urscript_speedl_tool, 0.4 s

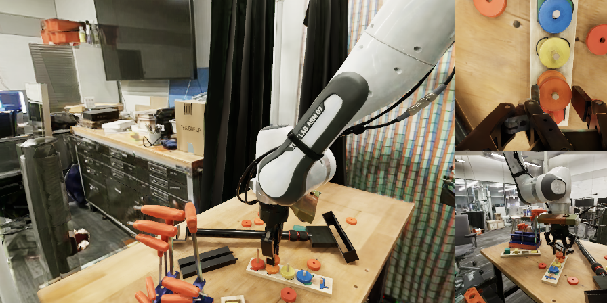R 116 442 575, 4 100 0, -40 1 -91, 36. Camera 497, 0 26 96, 100 1 0

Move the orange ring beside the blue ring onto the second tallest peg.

speedl(in_tool([0.001, -0.002, 0.035, 0.00, 0.02, 0.00]), a=5)
rq_move(255)
